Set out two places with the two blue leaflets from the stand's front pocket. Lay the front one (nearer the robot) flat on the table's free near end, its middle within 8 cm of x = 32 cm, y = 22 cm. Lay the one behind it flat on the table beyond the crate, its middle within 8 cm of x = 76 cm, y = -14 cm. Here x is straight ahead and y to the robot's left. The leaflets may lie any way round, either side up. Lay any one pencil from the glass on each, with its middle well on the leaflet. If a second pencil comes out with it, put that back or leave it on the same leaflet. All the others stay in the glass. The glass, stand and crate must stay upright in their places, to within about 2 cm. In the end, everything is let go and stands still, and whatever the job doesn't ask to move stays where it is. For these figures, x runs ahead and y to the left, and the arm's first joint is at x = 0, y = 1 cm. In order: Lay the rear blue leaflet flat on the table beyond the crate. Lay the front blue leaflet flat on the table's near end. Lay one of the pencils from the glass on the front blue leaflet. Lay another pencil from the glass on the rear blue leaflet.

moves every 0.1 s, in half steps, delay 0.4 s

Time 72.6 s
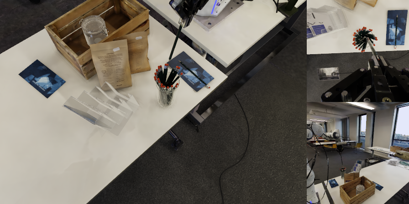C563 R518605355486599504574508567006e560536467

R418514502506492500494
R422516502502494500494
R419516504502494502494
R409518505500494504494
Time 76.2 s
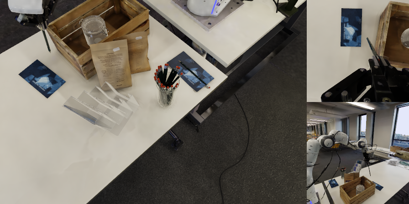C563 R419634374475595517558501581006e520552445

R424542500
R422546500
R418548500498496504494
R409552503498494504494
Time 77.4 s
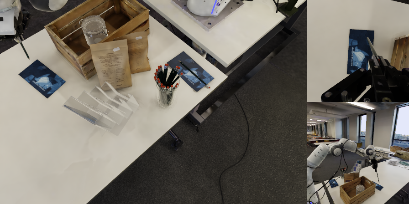C563 R389656380473594520555498583006e501572438

R518554469
R529546466
R547550460
R560556456496502504494
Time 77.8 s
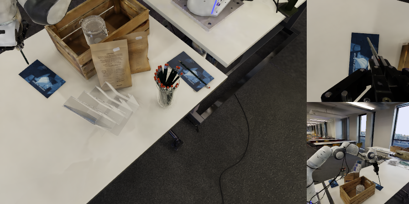C563 R385667380473594520554497584006e498579436

R566562457494504502494
R569576461494504502494
R567584467494504502494
R560584475494504502494
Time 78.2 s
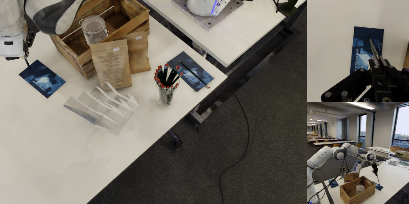C563 R389672376472594520553497585006e498580434

R554590480494504500494
R545592483494506502494
R537588487494506502494
R527568492494506502494
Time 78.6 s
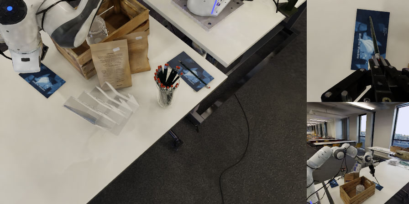C563 R399682368471594520552498585006e500581431

R519558493496506502494
R512550497496506502494
R510546495494506504494
R508544495494504504494
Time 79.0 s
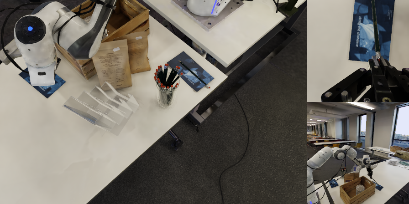C563 R405694365472594520552498585006e501583429

R506540494494504504494
R506534496494504502494
R506530496494506502494
R506528496496506502494
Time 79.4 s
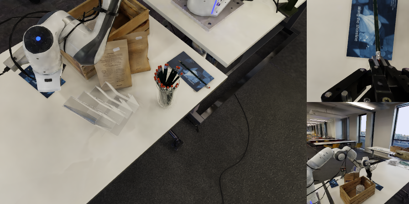C563 R406699365472594520552497585006e500586427

R506528496496506504494
R504526494494506504494
R502522494494506504494
R502518494494504502494
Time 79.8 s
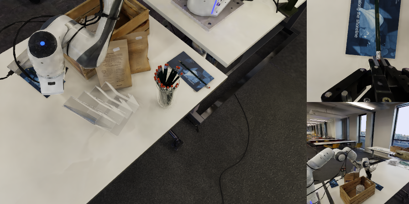C563 R407703364472594520552497585006e500588427

R500512496494504502494
R500510496494504504494
R500510496494504504494
R500510496494504504494
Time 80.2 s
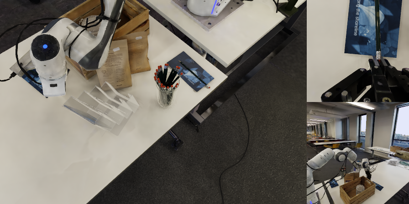C563 R408705364472594520552497585006e500589426

R502508498
R504506500
R504502502
R504500502
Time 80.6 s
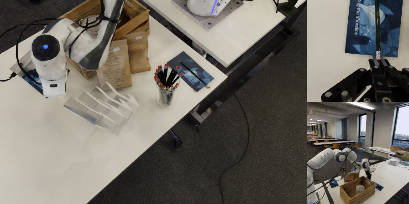C563 R407706364471594519553499585006e500589426

R504498502
R504498502
R504496502
R504496502
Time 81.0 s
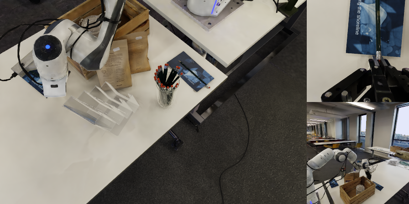C563 R407707364471594518554501584006e499589426

R504496502
R502496502
R502496502
R502492500500500498540
R504490500500500498540
R508466497500500498540
R512444495500500498540
R514414495502500498540
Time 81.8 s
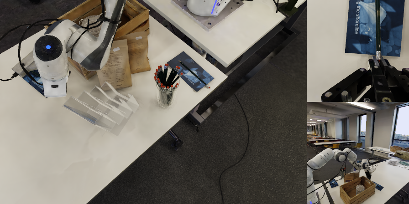C563 R407707364471594518554501584007e500589426

R518394499502500498540
R517372507502500496540
R517358515502500496534
R514348521502500494524
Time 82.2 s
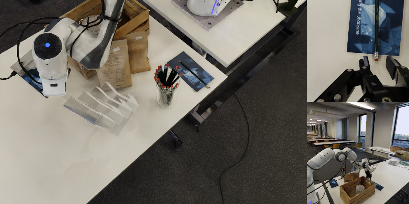C563 R407702363470594517554502584045e501586427

R514344525502498494515
R514390521501496492506
R515438515501496490500
R515482509501496490500
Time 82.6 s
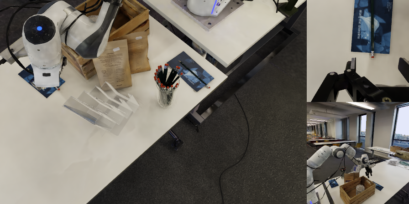C563 R408683363468593519555502583082e504576430

R512506503501496490500
R510510501499496490500
R506506498499496492500
R502500498498496494500
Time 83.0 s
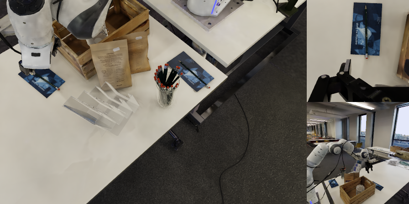C563 R408668365468593519556502583088e508569434

hold
R498498496
R498496496
R496496496
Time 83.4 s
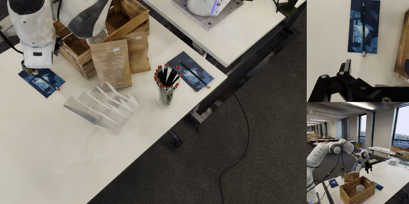C563 R410669366471594519555500584088e508568434

R496496496
R496498498
hold
hold
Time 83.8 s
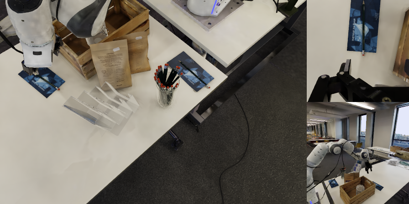C563 R410669366471594518554500584088e508568434

hold
hold
hold
hold
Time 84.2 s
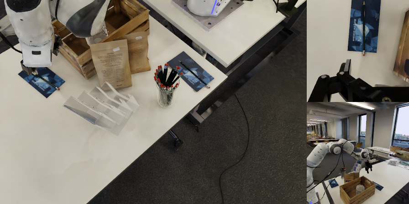C563 R410668366471594518554500584088e508568434

hold
hold
hold
hold
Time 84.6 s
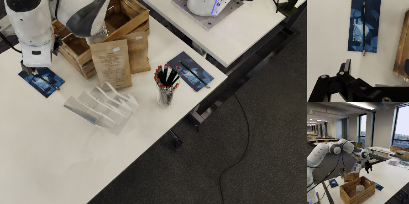C563 R410668366471594518554500584088e508568434

hold
hold
hold
hold
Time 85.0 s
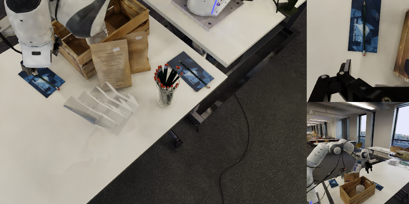C563 R409669365471594518554500584088e507568434

done
